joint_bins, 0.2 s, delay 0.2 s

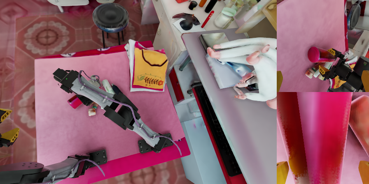R joints 45 138 124 -70 1 104, 349 155 51, 8 5 -100, -85 -51 -9, 84. L joints 66 100 88 -85 49 3, 235 408 204, 66 -38 -65, 61 -24 76, 93. Camera 87 -19 776, 29 -17 -94, -22 -97 11

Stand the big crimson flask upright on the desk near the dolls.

128 129 126 130 128 128 227 128 128 128 128 128 128 255
